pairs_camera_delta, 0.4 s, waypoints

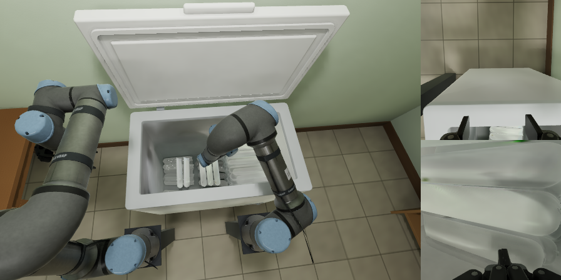R 152 -3 1345, 41 15 90, -90 26 36, 0. L -473 81 784, -5 39 92, -10 -92 38, 64. Camera 1688, 5 -38 -92

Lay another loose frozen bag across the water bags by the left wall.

R: position x=+176 y=+3 z=-28 rotation rx=-6.5 ry=-1.8 rz=+4.5 grip=-1 | L: position x=+0 y=+0 z=+0 grip=-1
